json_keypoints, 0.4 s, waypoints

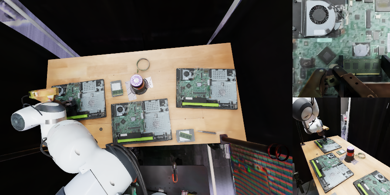R 475 606 39, 35 8 -93, 24 -97 1, 66. Camera 424 58 861, 16 10 -98, 13 -99 -8
{"arm": {"points": [432.6, 596.0, 150.4, 464.6, 647.9, 38.3, 485.6, 564.0, 38.8]}}

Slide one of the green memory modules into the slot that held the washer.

{"arm": {"points": [429.1, 595.8, 149.7, 464.7, 639.6, 38.1, 481.4, 571.2, 38.8]}}
